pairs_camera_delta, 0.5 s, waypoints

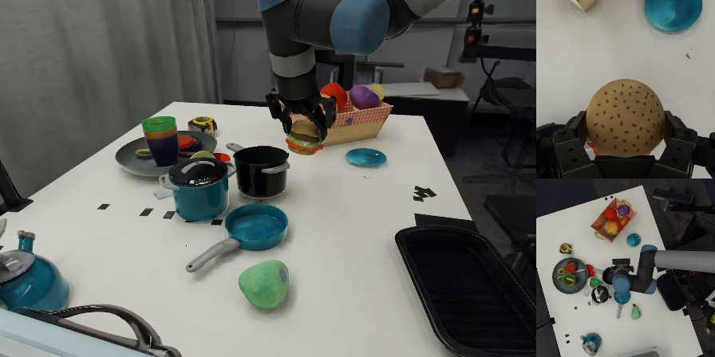R 76 -96 726, 20 65 73, 87 22 -44, 63. Camera 403, -1 -87 -49

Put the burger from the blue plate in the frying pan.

position x=-100 y=+49 z=-167 rotation rx=-0.2 ry=-19.7 rz=-10.8 grip=-39
